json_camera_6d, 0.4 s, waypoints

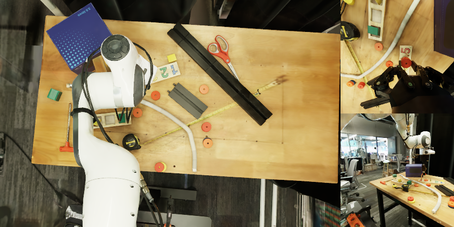R -122 -129 952, 1 8 100, -31 -95 8, 36. Camera 1023, 0 -7 -100
{"arm": {"position": [-0.122, -0.129, 0.952], "rotation": [-0.951, 0.310, -0.015, -0.310, -0.947, 0.081], "gripper": 0.036}}

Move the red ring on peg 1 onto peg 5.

{"arm": {"position": [-0.137, -0.131, 0.947], "rotation": [-0.950, 0.311, -0.019, -0.312, -0.948, 0.060], "gripper": 0.000}}
